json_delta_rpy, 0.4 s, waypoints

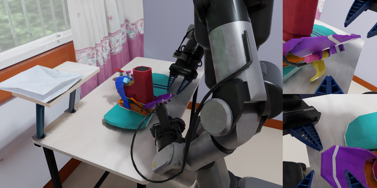R 154 1 140, 19 74 -64, 97 -25 0, 39. L 150 89 72, 40 -92 -1, -85 -38 36, 0. Camera -64 816 601, 35 -79 -50, -91 -41 0

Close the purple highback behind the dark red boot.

{"right": {"position": {"x": 21.9, "y": 17.1, "z": -2.2}, "rotation": {"roll": 0.0, "pitch": -0.1, "yaw": 0.1}, "grip": 0.38}, "left": {"position": {"x": 0.2, "y": -0.2, "z": 0.0}, "rotation": {"roll": -0.1, "pitch": 0.0, "yaw": 0.0}}}
